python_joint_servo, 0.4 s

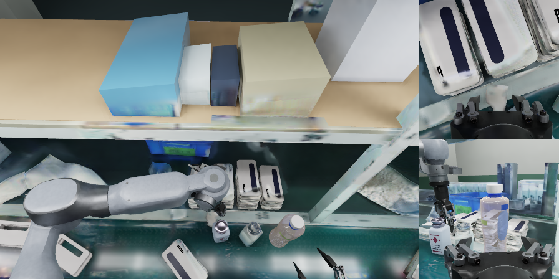R joints 30 -44 -105 120 57 28 -32, 295 -348 148, 87 45 -18, 46 -89 0, 89. L joints -24 -76 65 -88 -166 33 -81, 448 -61 51, 6 -2 -100, -31 -95 0, 59. Camera 195 -60 869, 59 2 -81, 3 -100 0
right.servo_j([0.525, -0.761, -1.836, 2.099, 1.000, 0.486, -0.555])
right.gripper.move(0.089)
left.servo_j([-0.415, -1.330, 1.142, -1.528, -2.904, 0.569, -1.414])
left.gripper.move(0.059)

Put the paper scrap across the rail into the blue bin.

right.servo_j([0.532, -0.766, -1.838, 2.099, 0.998, 0.479, -0.560])
left.servo_j([-0.396, -1.338, 1.133, -1.504, -2.905, 0.579, -1.424])
